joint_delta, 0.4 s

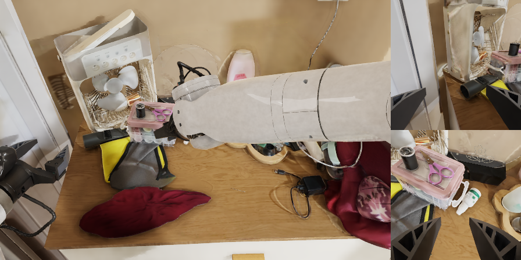R joints 48 -77 -48 -104 165 16 -34, 492 -2 114, 56 15 -81, 34 -94 6, 38. L joints 94 -83 -124 -128 6 48 -54, 461 313 100, 93 -24 -28, -25 -97 -1, 90. Camera 31 -14 661, 65 -2 -76, -2 -100 1

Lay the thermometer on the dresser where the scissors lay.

R491563498399485378375495
